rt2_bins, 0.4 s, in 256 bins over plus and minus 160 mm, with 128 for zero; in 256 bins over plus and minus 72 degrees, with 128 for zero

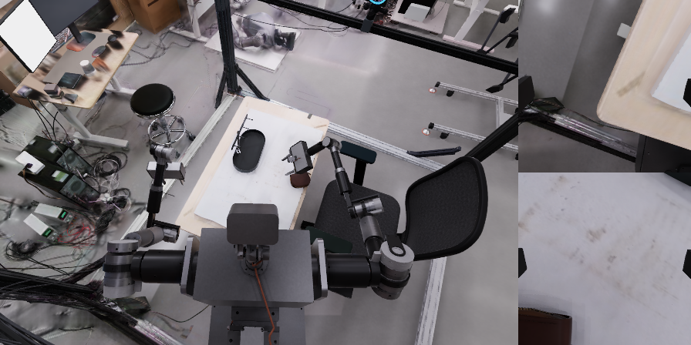R 621 -140 83, -3 62 -78, 97 20 12, 82. L 466 428 174, -2 2 -100, 1 -100 -2, 82. Camera -142 -20 1408, 48 2 -88, 2 -100 -1

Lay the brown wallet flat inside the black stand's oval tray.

0 108 35 119 116 137 144 0 128 128 128 128 128 128 0
